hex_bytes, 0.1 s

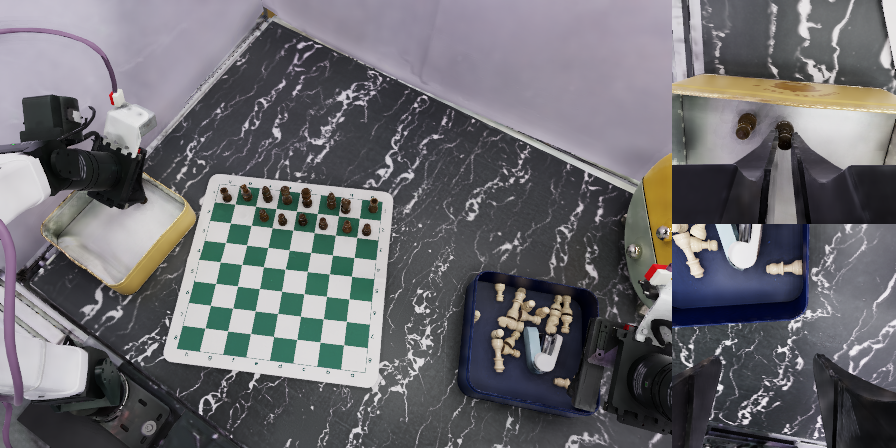R 321 611 45, 8 95 31, 97 0 -26, 69. L -342 719 377, 26 85 46, 88 -1 -47, 10. Camera 768, -1 92 40, 100 1 0

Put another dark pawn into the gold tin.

8008008008008008003F27EF7FF8078107E7802FFF
